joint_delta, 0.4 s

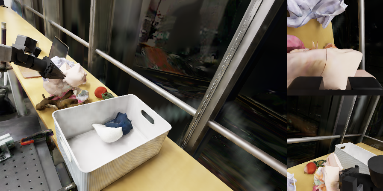R joints 51 128 105 -12 35 -59, 462 364 178, 87 16 -46, 48 -8 87, 8. Camera 281 -387 560, 62 62 -49, 77 -60 22

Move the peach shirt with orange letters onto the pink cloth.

R505505494492505507492
